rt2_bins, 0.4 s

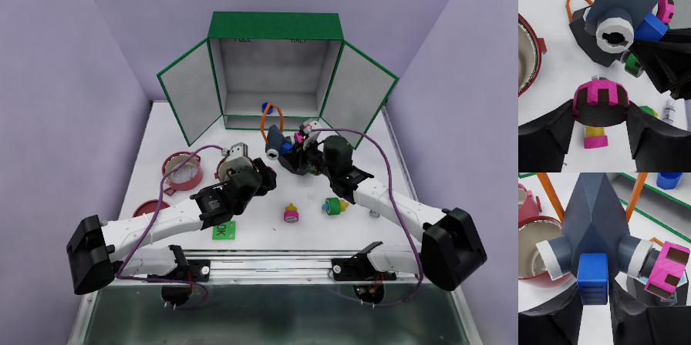R 340 -60 192, 70 66 -27, 66 -75 -10, 24. L 252 17 196, 84 -35 -41, -6 -81 58, 52. Camera -107 37 850, 49 0 -87, -1 -100 0

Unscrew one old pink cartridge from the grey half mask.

0 128 128 128 128 127 130 255 121 132 117 199 129 80 220
